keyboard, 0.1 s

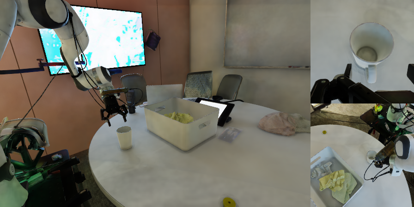R -228 353 774, 33 79 -52, -82 -3 -57, 88. Camera 473, -2 30 95, 100 6 0

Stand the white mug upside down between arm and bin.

-
